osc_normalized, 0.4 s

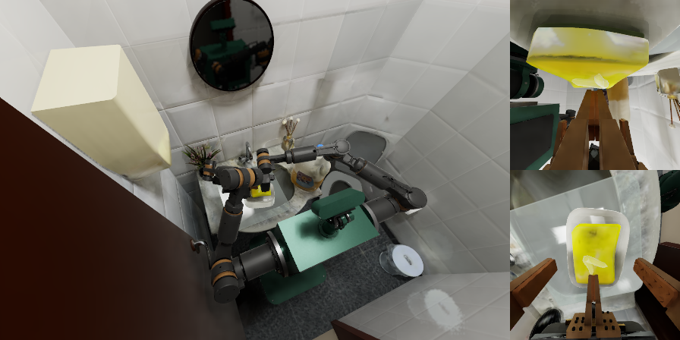R 347 92 173, -2 -6 -100, -97 24 1, 72. L 360 135 136, -19 -80 -57, 97 -24 0, 0. Camera -57 300 1071, 48 -19 -86, -36 -93 0

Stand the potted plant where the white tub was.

[-0.058, -0.343, 0.363, 0.127, -0.028, 0.249, -1.00, 0.117, 0.110, 0.189, -0.045, 0.000, 0.290, 0.40]
